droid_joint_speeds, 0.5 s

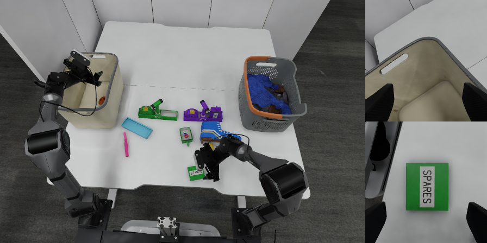R joints 26 94 -42 27 42 -98, 202 -127 70, -9 34 -94, 97 25 -1, 90. L joints 20 109 -93 -53 34 88, 552 388 282, 85 -17 -50, -39 -85 -37, 72. Camera -98 -29 973, 51 1 -86, 5 -100 2

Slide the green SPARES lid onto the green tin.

[0.07, 0.27, 0.11, 0.25, -0.34, -0.26, 0.10, 0.00, 0.00, 0.00, 0.00, 0.00, 0.00, 0.28]
